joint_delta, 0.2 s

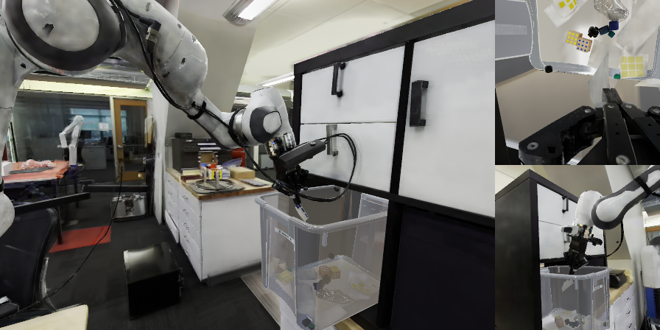R joints -14 18 24 -104 -18 141 -68, 712 85 329, 37 -4 -93, -93 5 -37, 1. Camera 227 -454 542, 49 86 -15, 87 -49 2

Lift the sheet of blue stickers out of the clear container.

R475358511382538588494499
